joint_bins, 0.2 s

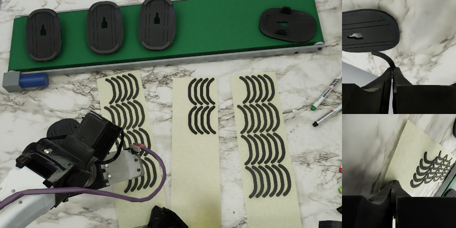R joints 84 109 53 7 16 -64, 129 116 14, 35 60 -72, 49 54 69, 0. L joints -30 68 42 -55 -17 44, 193 285 75, 27 19 -94, -91 -27 -32, 5. Camera 4 0 852, 38 10 -92, 4 -99 -9

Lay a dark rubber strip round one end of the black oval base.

128 128 128 128 128 129 0 132 130 122 138 130 136 0
